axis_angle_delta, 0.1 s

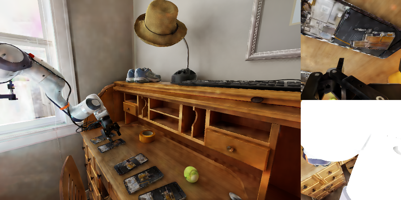R 704 18 218, 15 -54 -83, 96 28 -2, 84. Camera 232 -642 638, 78 60 -19, 61 -79 0

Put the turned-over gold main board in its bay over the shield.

position: -0.4 0.3 0.7; rotation: 0.97 0.26 0.05 22.1
